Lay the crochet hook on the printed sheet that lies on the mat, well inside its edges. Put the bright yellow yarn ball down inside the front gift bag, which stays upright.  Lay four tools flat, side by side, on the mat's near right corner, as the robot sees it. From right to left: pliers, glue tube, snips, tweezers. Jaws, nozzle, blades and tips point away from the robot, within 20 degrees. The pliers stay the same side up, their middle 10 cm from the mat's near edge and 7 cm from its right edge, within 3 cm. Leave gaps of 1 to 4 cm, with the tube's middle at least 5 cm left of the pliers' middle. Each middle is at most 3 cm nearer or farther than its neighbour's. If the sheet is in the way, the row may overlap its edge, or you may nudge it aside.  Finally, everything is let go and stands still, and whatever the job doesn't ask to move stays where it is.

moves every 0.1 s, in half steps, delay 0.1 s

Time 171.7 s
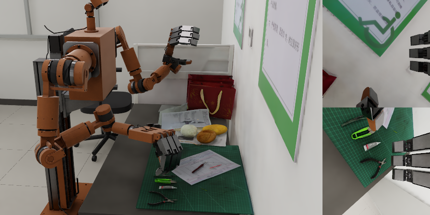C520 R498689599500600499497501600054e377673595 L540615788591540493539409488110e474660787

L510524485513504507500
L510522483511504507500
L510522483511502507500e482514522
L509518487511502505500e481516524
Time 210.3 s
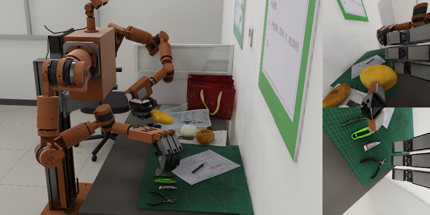C520 R498689599500600499497501600054e377673595 L486676720580527446454469417038e498600844

L520492498e507482489
L522492498500496504500
L524492497501496506500
L528490497503496506500
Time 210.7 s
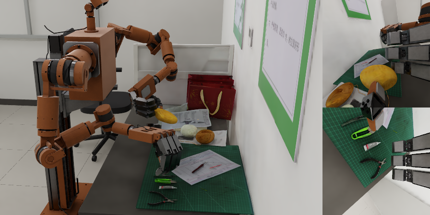C520 R498689599500600499497501600054e377673595 L492674720580530448457469415038e499598842

L528490497503496506500
L528490495501496506500
L526490497501496506500
L526490497503496506500e507484487
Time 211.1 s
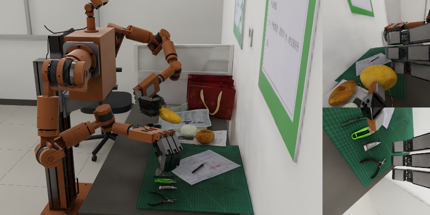C520 R498689599500600499497501600054e377673595 L497673719580534451461468414038e500597841

L520492498e507482487
L522492496500498504500
L524492497501498506500
L528490497503496506500
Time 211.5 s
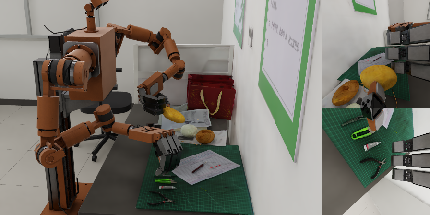C520 R498689599500600499497501600054e377673595 L502671719580537453464468412038e501595838

L526490497503496506500
L526490497501496506500
L526490497501496506500
L528490497503496506500
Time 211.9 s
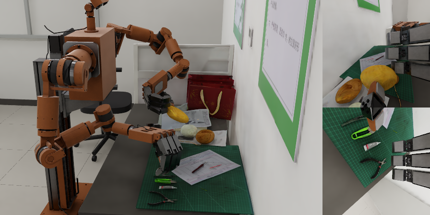C520 R498689599500600499497501600054e377673595 L508670718580542457468468411038e502594836

L522492496e506486485
L520492496500498504500
L524492497501496506500
L526492497503496506500
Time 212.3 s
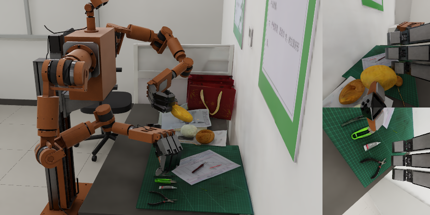C520 R498689599500600499497501600054e377673595 L513668718579545459472468410038e503592834

L526490497503496506500
L528488497501496506500
L528490497501496506500
L526492497503496506500e506486481
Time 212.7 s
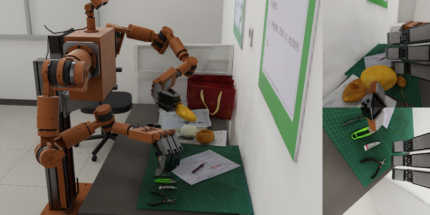C520 R498689599500600499497501600054e377673595 L518666718578549462476468408038e504592831

L520492496e504486483
L522488496500498504500
L524492497501496506500
L526492497501496506500
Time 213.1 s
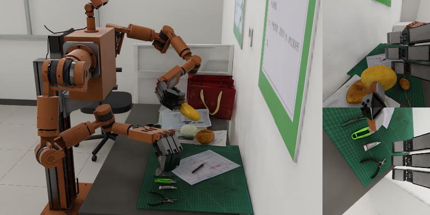C520 R498689599500600499497501600054e377673595 L524664717578552465479469407038e505590828

L526490497503496506500
L526490495503496506500
L526490495500496504500
L526490497501496506500e505488475
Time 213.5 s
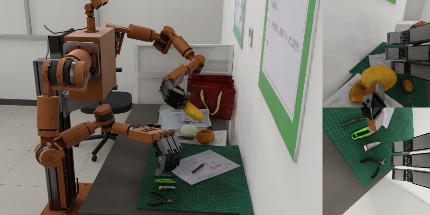C520 R498689599500600499497501600054e377673595 L529663717576556468483469406038e506590824

L520492498e506488477
L522490496500498504500
L524492497502496504500
L522492498503496506500
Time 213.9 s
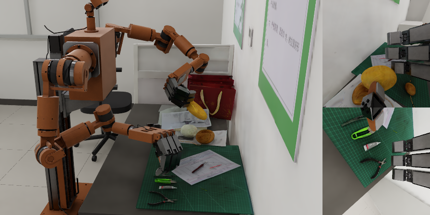C520 R498689599500600499497501600054e377673595 L534661716575559470487470406038e507589820

L520492496
L518492496500498504500
L518494498
L516494498500498504500
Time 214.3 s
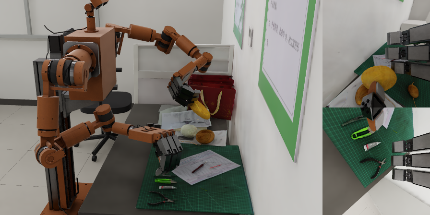C520 R498689599500600499497501600054e377673595 L539659716574561473490471405038e508589817

L512496497
L512494497500498502500
L510496499
L510496499500498502500
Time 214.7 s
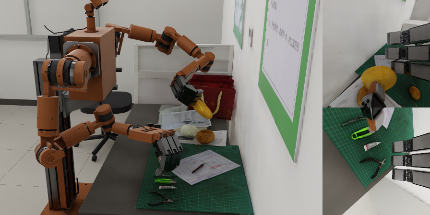C520 R498689599500600499497501600054e377673595 L541658715574563474491471405038e508590814

L508496497
L508496497500500502500
L506498499
L506498499500498502500
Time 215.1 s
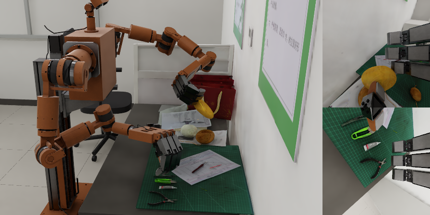C520 R498689599500600499497501600054e377673595 L543658715573564475492471405038e508590812

L506498499
L506498497e500494486
L506498497e500492486
L504498500500500502500
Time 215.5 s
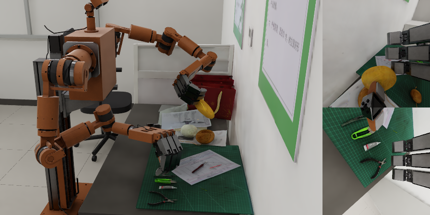C520 R498689599500600499497501600054e377673595 L544658715572565476494471405038e508590811

L504498500
L504498500
L504498500502498502500
L504498500
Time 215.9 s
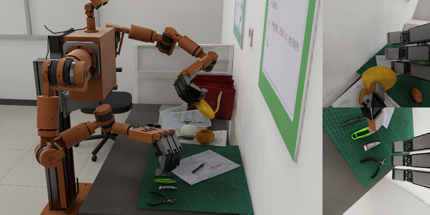C520 R498689599500600499497501600054e377673595 L545657715572566476494472404038e508590809

L504496498
L504498498
L504498500
L506498499
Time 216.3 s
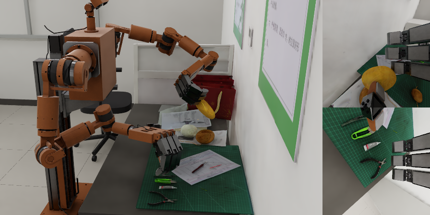C520 R498689599500600499497501600054e377673595 L546657715572566477495472404038e509590808

L504498500500500502500
hold
hold
hold
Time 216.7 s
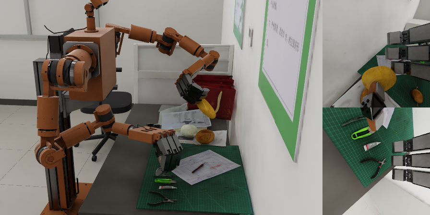C520 R498689599500600499497501600054e377673595 L547656715571566477495472404038e509590807

hold
L502502500e500502500
L506506501500498502500e501506494
L510510503500496504500e501510488
L517514506501494506500e502516480
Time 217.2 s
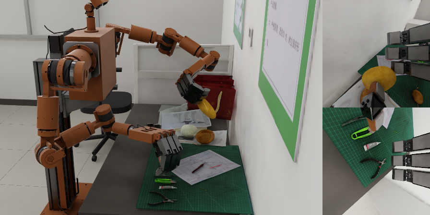C520 R498689599500600499497501600054e377673595 L548657715571567478497472404038e509591806

L521520508503494508500e501522472
L525520507503494508500e500526464
L523520508503492508500e498530460
L523518510501492508500e497530458
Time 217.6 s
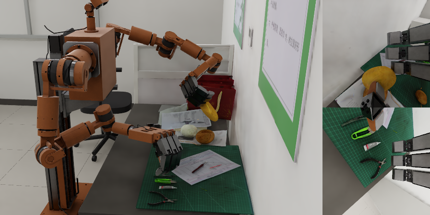C520 R498689599500600499497501600054e377673595 L553660717568571483503474404038e509595800

L523516510501492508500e494536450
L519512506501492508500e492538447
L517506506498492504500e488538447
L513498505498494502500e486538449
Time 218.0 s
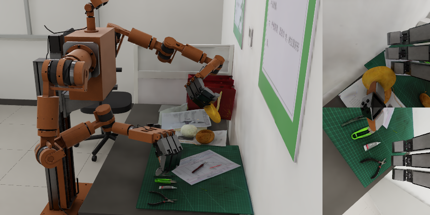C520 R498689599500600499497501600054e377673595 L558664719565575488511475404038e507603789

L511490505496494502500e484536447
L504486502496494500500e483532441
L494488505498496500500e477536436
L488482499498498496500e476534446
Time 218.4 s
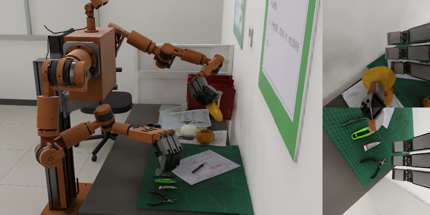C520 R498689599500600499497501600054e377673595 L560661720566575489515473405038e504609780

L486476500495498494500e474532451
L479472496495500494500e475528453
L478472498497500494500e475522458
L478472498495500492500e476520462
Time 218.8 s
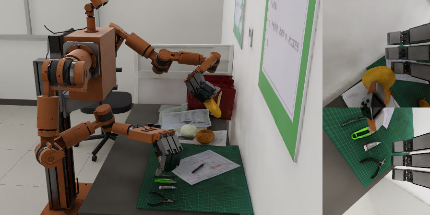C520 R498689599500600499497501600054e377673595 L557656720569572488515470406038e499615770

L476476499495500494500e478518466
L476478499498500496500e481514472
L480482498497500494500e483510478
L486488498e488508485
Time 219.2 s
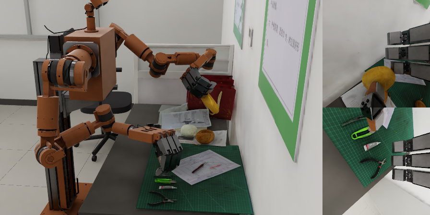C520 R498689599500600499497501600054e377673595 L552650720572568487514467407038e495618764

L492494499e495504492
L496496500e498500498
hold
hold
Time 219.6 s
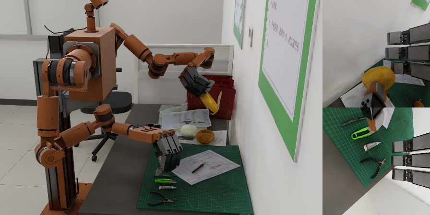C520 R498689599500600499497501600054e377673595 L551649720573567486513467407038e493619762

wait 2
L503498510498496500500
L508494521496488502500
L506496515498492502500
L506496515498492502500e497524512
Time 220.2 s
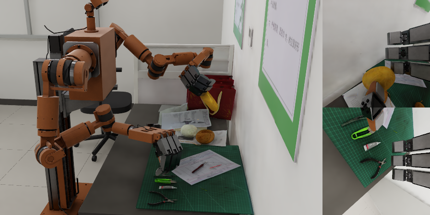C520 R498689599500600499497501600054e377673595 L552648723573568489518466408038e493620762

L507494523496488502500e496530515
L511494527494486501500
L509494525494486503500
L509494523496486502500
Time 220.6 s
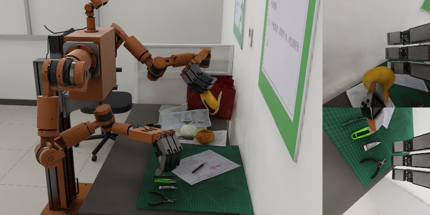C520 R498689599500600499497501600054e377673595 L553647727572569493526464410038e492624763

L509494523496486502500e493526513
L507494525496486502500e494532519
L509492527494486503500
L509492525494486503500
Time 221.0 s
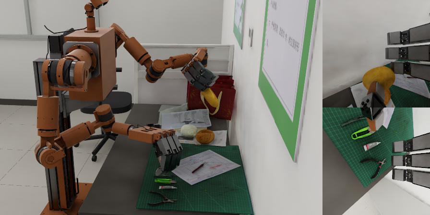C520 R498689599500600499497501600054e377673595 L555646732571571498535462415038e491628765

L511494525496486502500
L509494525496486502500e494528519
L509492525494486503500e492534523
L511494527494486503500
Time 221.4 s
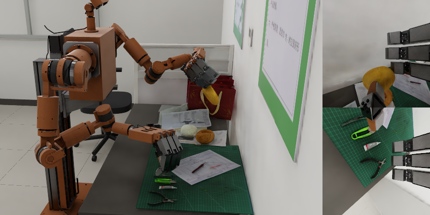C520 R498689599500600499497501600054e377673595 L556644737569572502545460420038e490631766

L511494527496486502500
L509492525496486502500
L509492525496486502500e492528519
L509492525494486503500e491534527
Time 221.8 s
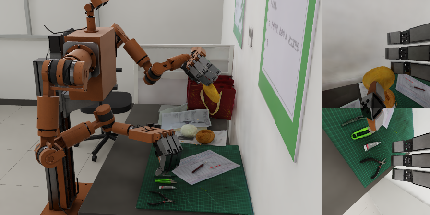C520 R498689599500600499497501600054e377673595 L559642743566574508555459427038e490634769

L509494529494484503500
L509494527496484502500
L509494525496486502500
L509494525496486502500e492524521
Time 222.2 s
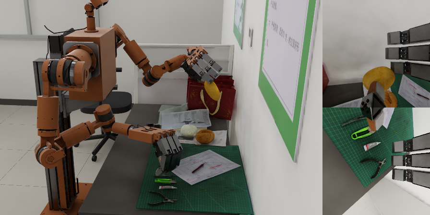C520 R498689599500600499497501600054e377673595 L560641748564576512562458434038e488638771

L509492525496486502500e491528525
L509494527496486502500
L509492527494486503500
L509492525494486503500
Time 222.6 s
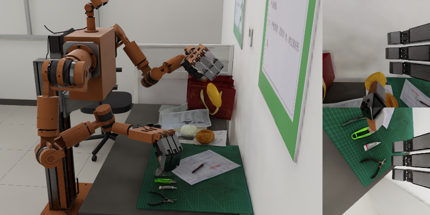C520 R498689599500600499497501600054e377673595 L562640753561578516569457442038e487642774

L509494525496486502500e493516513
L509494525496486504500e492520517
L509494529496486502500
L509492527496486502500
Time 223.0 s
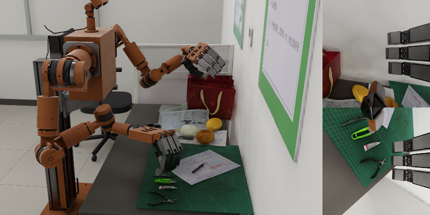C520 R498689599500600499497501600054e377673595 L564638759557580520576457452037e486644775

L509494525496486502500
L509494525494484503500
L509494525494484505500e491516513
L509492527496486504500e492518519
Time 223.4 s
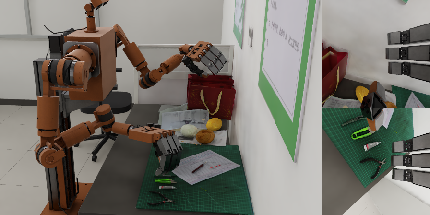C520 R498689599500600499497501600054e377673595 L566637764553582522582458461037e485645776

L509492529496486502500
L509494525496486502500
L509494525496486502500
L509496527494486503500
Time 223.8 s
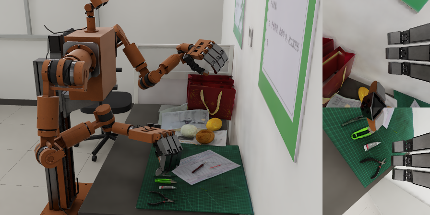C520 R498689599500600499497501600054e377673595 L568635770549584525586458471037e484647778

L509496527494488503500e494514515
L509496527494488503500e492516519
L509496529496486502500
L506496517496490502500
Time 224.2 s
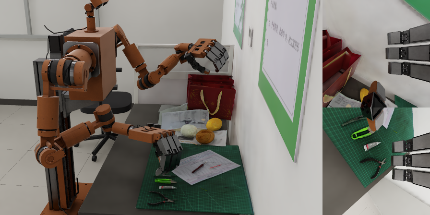C520 R498689599500600499497501600054e377673595 L570634775545586526589459481037e484649779

L506496517496492502500
L509498525494490503500
L509498529494488503500e494514517
L509498527494488503500e492516519
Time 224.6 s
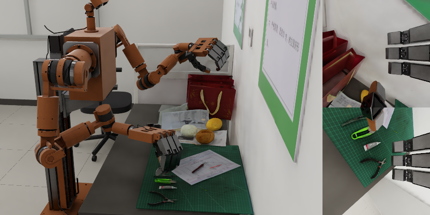C520 R498689599500600499497501600054e377673595 L571634780541588526591461489037e483649780

L509498529494488503500
L507498523494490503500
L507498523496490502500
L509498525494490503500
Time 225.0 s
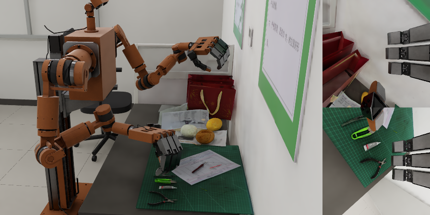C520 R498689599500600499497501600054e377673595 L573633785537589525593462497037e483651782

L509498527494490503500e494512517
L507498527494490503500e492514521
L507500529494488503500
L509498529494488503500
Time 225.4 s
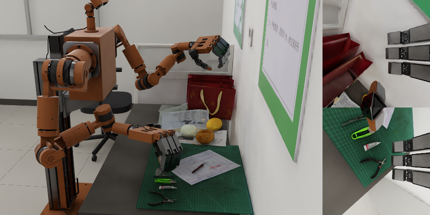C520 R498689599500600499497501600054e377673595 L575633790533591524593464506037e482652785

L507498529494490503500
L507500527494494503500
L507500525494494503500e496510523
L505500524494494503500e492512523
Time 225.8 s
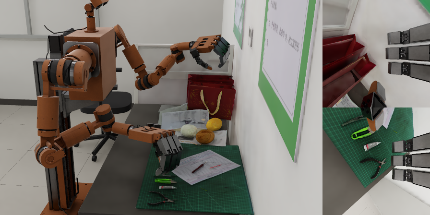C520 R498689599500600499497501600054e377673595 L576633796530593522593467513037e482652786

L504500522496494500500
L504500518
L504500518498496500500
L504500516496496502500
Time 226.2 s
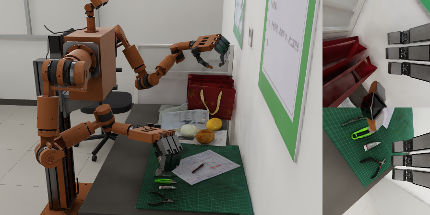C520 R498689599500600499497501600054e377673595 L577633800528594520593468517037e482653789

L504500514496496502500
L502500514e492512517
L501500512498496500500e490514519
L501502508
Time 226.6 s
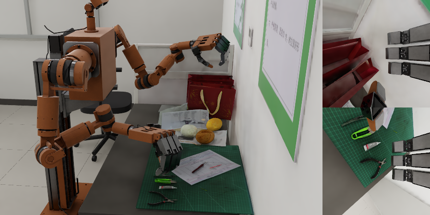C520 R498689599500600499497501600054e377673595 L578633803527594519593469521037e482654791

L501500506
L501500508498498500500
L503500508
L503500506e496506515
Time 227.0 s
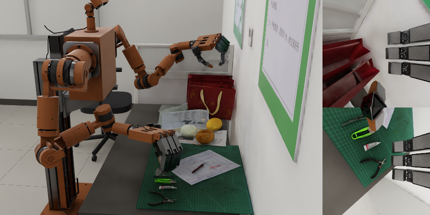C520 R498689599500600499497501600054e377673595 L578633804526595518593470522037e481655793

L501500506498498502500e494508517
L501500508
L501500506
L501500506
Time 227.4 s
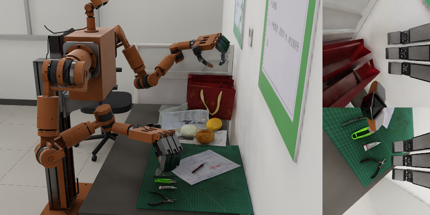C520 R498689599500600499497501600054e377673595 L578633806525595517593471524037e481655794

L501500506
L500500504498498500500
L500500504
L503500506e493508513
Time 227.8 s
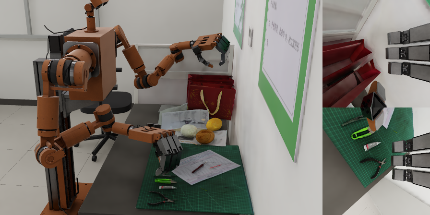C520 R498689599500600499497501600054e377673595 L579633807525595517593471524037e481655795

L503500506e494508515
L501500506498498500500
L500500504
L501500506
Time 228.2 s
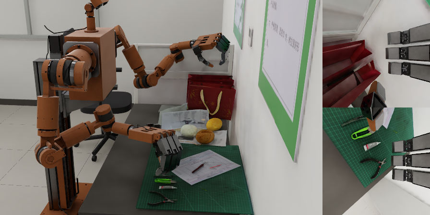C520 R498689599500600499497501600054e377673595 L579633808525595517592472525037e480656797

hold
hold
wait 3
L497502488502502502500
L491504477506504503500
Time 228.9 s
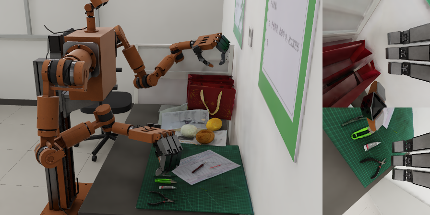C520 R498689599500600499497501600054e377673595 L579633808524596516593472525037e480656797

L491506475508504503500
L494504485
L494504485504504502511
L491506477506506503511
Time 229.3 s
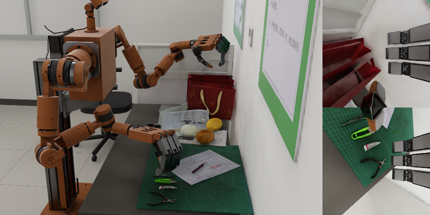C520 R498689599500600499497501600054e377673595 L578633804524595520594472522042e480657796

L491506473506506503500
L491506473506506503500
L491506473506506503500
L491506473508504503500
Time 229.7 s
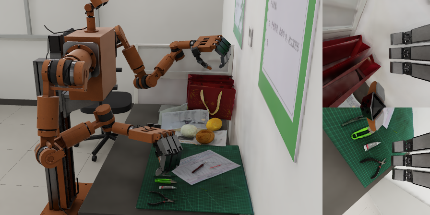C520 R498689599500600499497501600054e377673595 L576634799522595523595473517047e479657795

L491506473508504503500
L494504483504504502500
L494504485504504502507
L491506477506506503507
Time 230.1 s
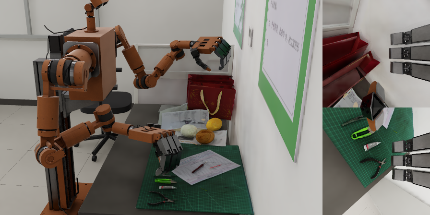C520 R498689599500600499497501600054e377673595 L574635794522594527596474513051e479657794

L491506473509506505500
L491506473508506503500
L491506473506506503500e500496484
L491506473506504503500e502496482
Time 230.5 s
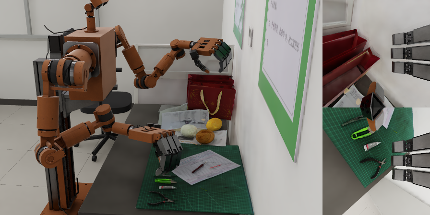C520 R498689599500600499497501600054e377673595 L572637789520593531597477507054e478657793

L491506473508504503500
L492504481506504501500
L494510483504504502507
L496514478506504503507
